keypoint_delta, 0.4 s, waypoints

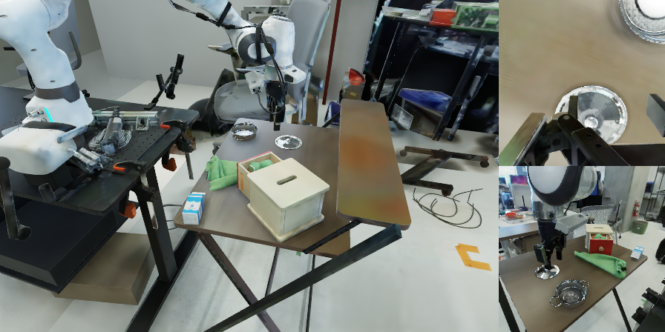R 88 503 974, -2 100 -1, -16 1 99, 66. Camera 574, 0 58 82, 100 0 0

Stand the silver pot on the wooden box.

R440487503526502505478500500
